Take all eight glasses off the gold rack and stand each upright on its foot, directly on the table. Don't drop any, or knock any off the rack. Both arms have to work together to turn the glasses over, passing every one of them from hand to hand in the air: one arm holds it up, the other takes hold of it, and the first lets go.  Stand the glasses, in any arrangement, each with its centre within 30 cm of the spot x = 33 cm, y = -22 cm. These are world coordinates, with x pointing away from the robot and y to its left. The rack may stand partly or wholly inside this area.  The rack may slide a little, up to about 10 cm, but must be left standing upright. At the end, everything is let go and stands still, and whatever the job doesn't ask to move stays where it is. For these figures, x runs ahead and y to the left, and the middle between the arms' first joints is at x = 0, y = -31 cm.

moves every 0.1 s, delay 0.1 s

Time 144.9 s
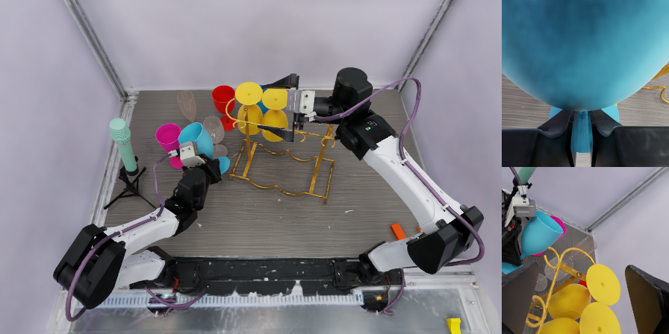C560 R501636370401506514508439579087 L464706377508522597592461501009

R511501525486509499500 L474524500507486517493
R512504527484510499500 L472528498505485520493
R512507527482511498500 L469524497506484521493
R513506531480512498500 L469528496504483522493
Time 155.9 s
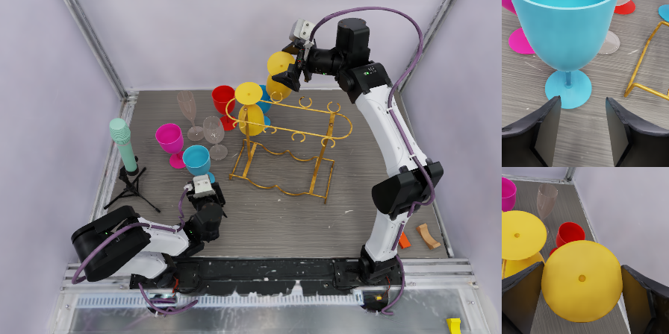C560 R513637408410517540531458586075 L457717359487516598598490515045

R503461461530490496490 L495515479480518495500
R501461459531489496490 L496515480478520495500
R500468457530489496490 L498508480477520493500
R498474456529489496490 L503498478477521491500
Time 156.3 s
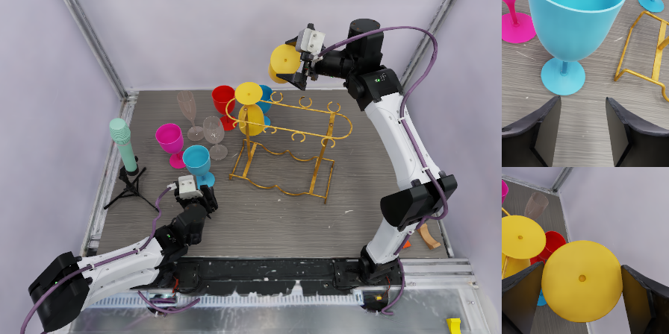C560 R515627400408509537523435573075 L455714355504526597597477502045

R496481455526490496490 L509482477479520489500
R495483454525490497490 L511473476480520488500
R495486458521491498490 L511475475482518489500
R496489460519491498490 L512473475483516489500
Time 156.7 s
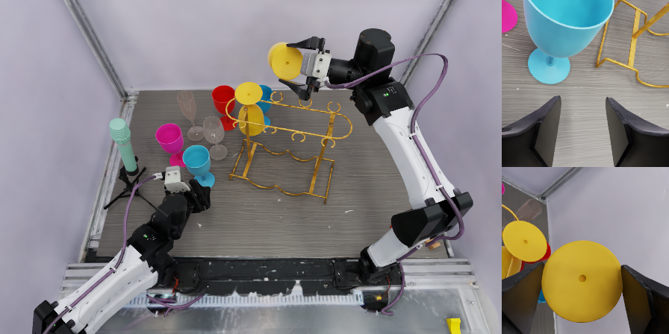C560 R514623389405505532515420558075 L456704352521536591593464493045

R496491461518492498490 L514470475484515488500
R496495460517492498490 L515461475486514486500
R496498468513493499490 L511470481489510489500
R497498467512493499490 L514471482490510489500
